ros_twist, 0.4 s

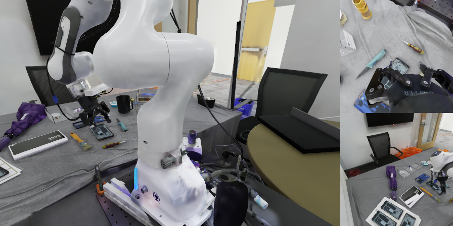R 434 8 62, -34 -27 -90, -57 82 -3, 88. Camera -315 224 433, 72 -58 -38, -63 -78 0

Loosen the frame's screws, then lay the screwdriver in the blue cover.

twist: {linear: {x: -0.128, y: 0.032, z: -0.003}, angular: {x: -0.77, y: 0.47, z: 1.31}}
gripper: {position: 0.036}
